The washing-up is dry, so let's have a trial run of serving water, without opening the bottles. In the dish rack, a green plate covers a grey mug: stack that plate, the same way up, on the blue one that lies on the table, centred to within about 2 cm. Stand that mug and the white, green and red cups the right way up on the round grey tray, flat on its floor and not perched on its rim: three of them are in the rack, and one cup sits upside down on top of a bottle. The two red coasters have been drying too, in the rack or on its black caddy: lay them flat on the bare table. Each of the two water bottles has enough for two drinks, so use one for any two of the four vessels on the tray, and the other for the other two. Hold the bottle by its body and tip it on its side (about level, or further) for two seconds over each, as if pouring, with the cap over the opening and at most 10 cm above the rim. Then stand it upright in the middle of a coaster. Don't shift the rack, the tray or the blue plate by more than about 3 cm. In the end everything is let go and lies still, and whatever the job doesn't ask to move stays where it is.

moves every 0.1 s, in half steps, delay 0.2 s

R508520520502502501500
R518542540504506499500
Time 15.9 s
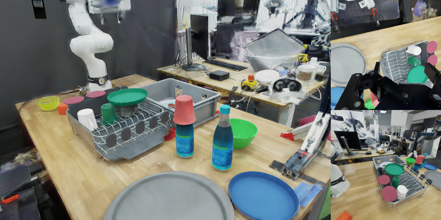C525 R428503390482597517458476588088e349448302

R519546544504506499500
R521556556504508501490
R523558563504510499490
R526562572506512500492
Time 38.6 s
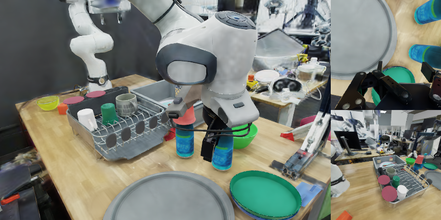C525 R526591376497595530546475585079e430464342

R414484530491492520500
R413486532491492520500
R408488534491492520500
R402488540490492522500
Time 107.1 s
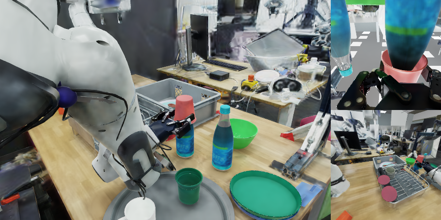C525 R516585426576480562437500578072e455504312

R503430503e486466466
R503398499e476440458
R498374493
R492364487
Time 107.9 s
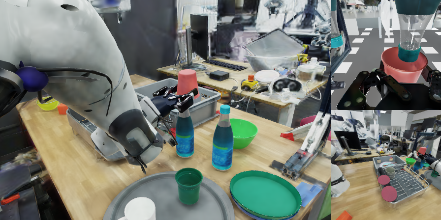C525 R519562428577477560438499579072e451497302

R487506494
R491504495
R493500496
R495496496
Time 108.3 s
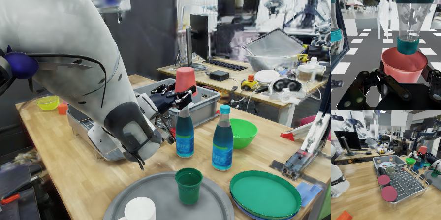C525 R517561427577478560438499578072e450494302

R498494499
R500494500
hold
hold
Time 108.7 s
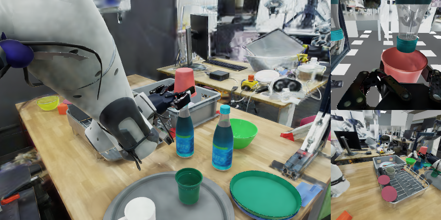C525 R517561426577480560438501579072e449491302

hold
R501502504
R501502504
R499496496497502490490
R500490487490504480490
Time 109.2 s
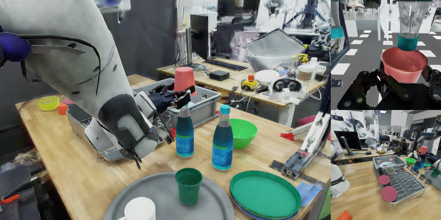C525 R517560426577480561438501579072e449490302

R500482477480508466490
R498474470473508455490
R493470466471508450490e492484499
R489470464469508447490e491480501
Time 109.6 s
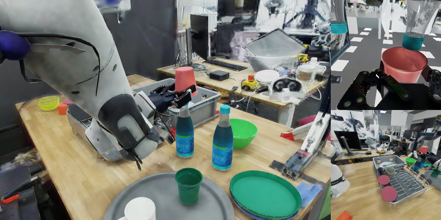C525 R517560425577478560441509580072e448490302

R486472459468506447490
R486478453468504447490
R486484449466502446490
R485488444466500446490
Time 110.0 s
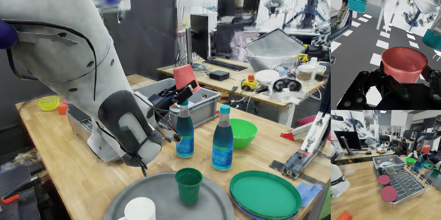C525 R518556420574470561449534579072e447487302

R484494442466496446490
R483500439465494448490
R482506437464492450490
R484510435464490450490
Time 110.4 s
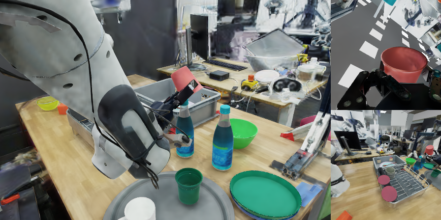C525 R518556411566465566460558571072e445483302

R487512434464488450490
R487514434464488452490
R485518433464490452490
R483520433464490450490
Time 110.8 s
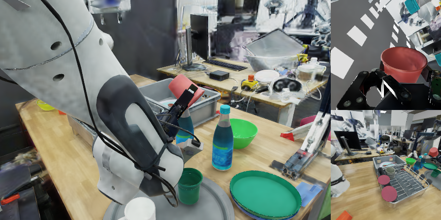C525 R517558400554465577473579555072e442479301

R479524432466492450490
R480526430467492448490
R478528427469496449490
R477530426471498448490
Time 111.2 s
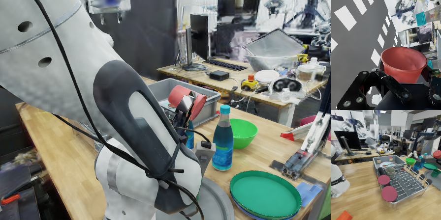C525 R517561389544470585491592537072e440477299

R473530425473500449490
R471532424474500447490
R471534424476500447490
R470536426476500447490
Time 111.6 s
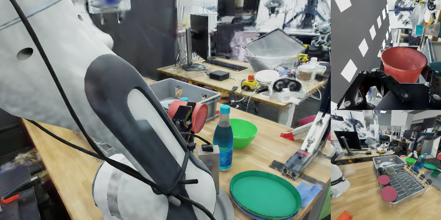C525 R516565380539475589511597523072e439476298

R471538431478498446490
R471540435478494446490
R474544440480492447490e515536480
R475550445480490447490
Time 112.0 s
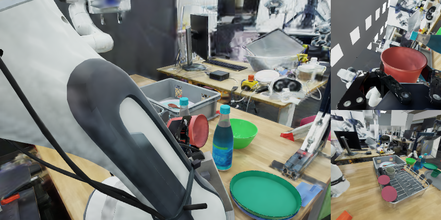C525 R514569369535480592535593507072e438476295

R474556451482486447490
R474564459482482447490
R475568468482480447490
R476570473482478447490
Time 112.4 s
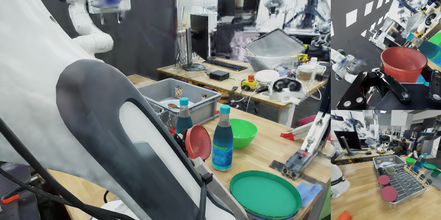C525 R513573360528485595558582496072e438478293

R476570473484476448490
R474572472483476450490
R474572470483476450490
R472572469483476452490
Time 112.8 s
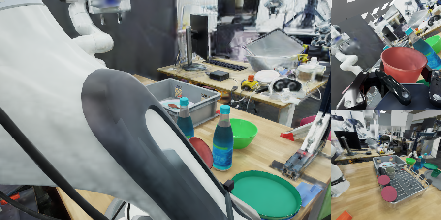C525 R512580355516493598579561491072e440482292

R472574469481476451490
R473576468481476451490
R473580468479476450490
R475584468478476452490
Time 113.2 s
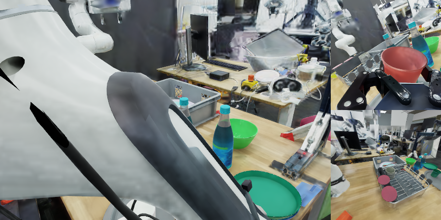C525 R511585350507501600592539493072e442485292

R473588468478476452490
R474592466476476452490
R474602476481480464490
R475604487488484475490
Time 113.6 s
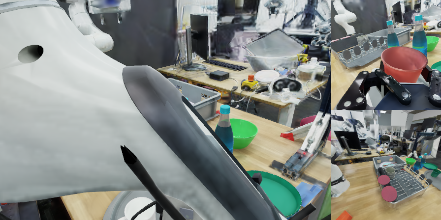C525 R511591346501511599598517497072e443486292

R474604495493486485490
R473600499496488488490
R475590498496488492490
R476580496499490496490
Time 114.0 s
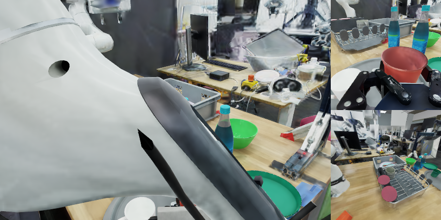C525 R511599344499518598600504500072e444489293

R476570496499490497490
R474566495501490498490
R474564495500490500490
R473564497500492500490
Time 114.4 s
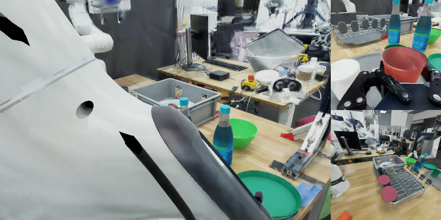C525 R511605344498519598600501501072e446493292

R472564497500492500490
R472560497500492500490
R472554497500492500490
R472548497500492500490
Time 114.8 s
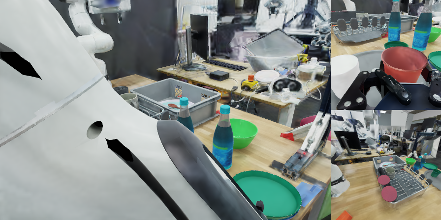C525 R511608344498519598600501501072e447495292

R472544497500492500490
R472544497500492500490
R472542497500492500490
R475538498500492500490
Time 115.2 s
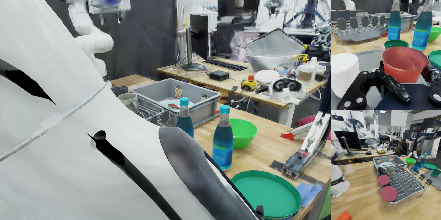C525 R511609344498519598600501502072e447497292

R484526499
R494512500
hold
hold
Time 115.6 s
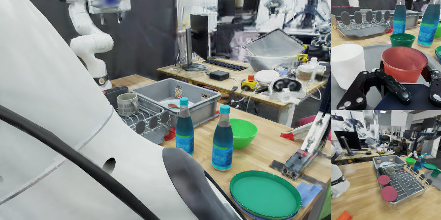C525 R508614344495520598600501505072e448500291

hold
hold
hold
hold
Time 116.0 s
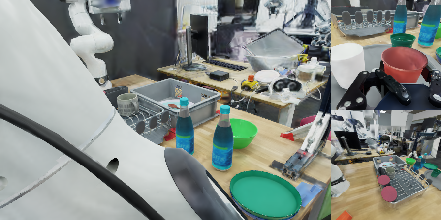C525 R508614344494520598600500506072e448500292

R498500499
hold
R498502499
hold
R498502499499500502517
R498502499499500502517
R499502497499500502517
R499500497499502502510
R502474475
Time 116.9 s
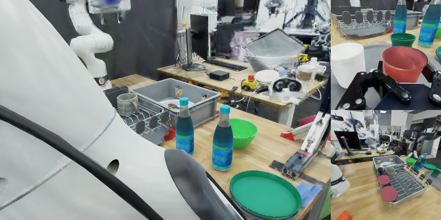C525 R508615344494520598600500506082e448500292

R506448451
R495418473499486496500
R481394500498472493500
R471400541494466492494
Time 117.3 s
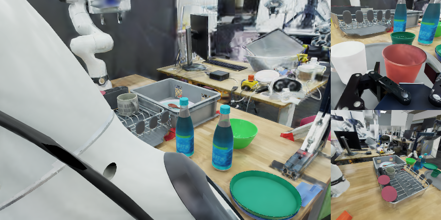C525 R507614341494520598600501506088e448500292

R469416572492464491494
R465434590490466492495
R457446595488468492495
R451454593488470492495
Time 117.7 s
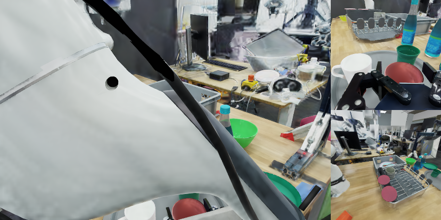C525 R505602344479523595597496522082e447493295

R453458588484474490495
R465468560486484493500
R465472560484484492495
R462472563482484490495
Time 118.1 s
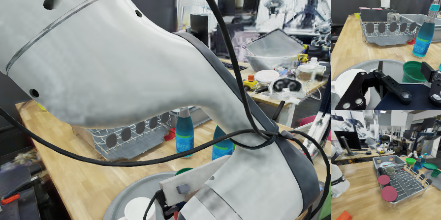C525 R500597359464527589592494539077e448487304

R457472576479482488500
R464476562482486490500
R461476565480484489495
R460476567479484488495
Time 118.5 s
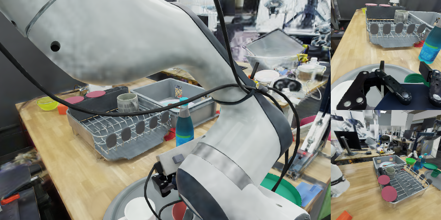C525 R496594370456535582587494549072e446481311

R456476574475482487500
R463480557479488488500
R462480563479486488495
R459480564477484488495
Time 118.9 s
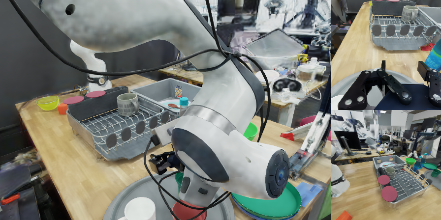C525 R492592379450543575582495557067e444476318

R456480572475482487500
R464482555479488488500
R463482559479486487494e458456547
R460480560479486487494
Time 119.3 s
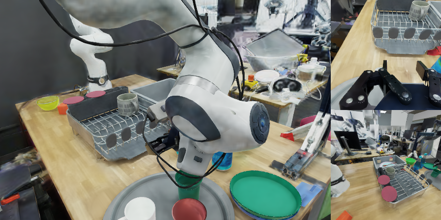C525 R487589392445553565575498566062e440472326

R458480568475482485500
R467484548479488487500
R465484553479486487495
R466482556479486487495
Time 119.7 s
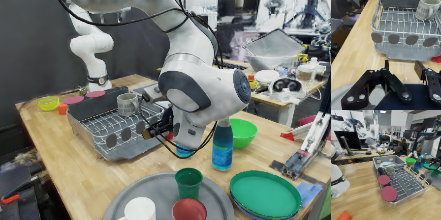C525 R483588401442560556569500572056e437469333

R463482565477482486500
R471484554483488488500
R475482561482486485495
R476482564482486485495
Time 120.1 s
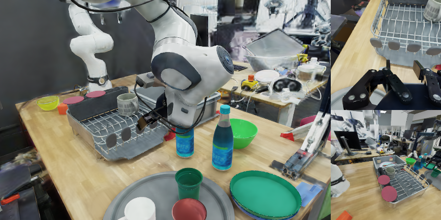C525 R478586410440567544563505578051e434467339

R473480573480484485500
R479482561486488487500
R478482564486488485500
R477484568484488484500
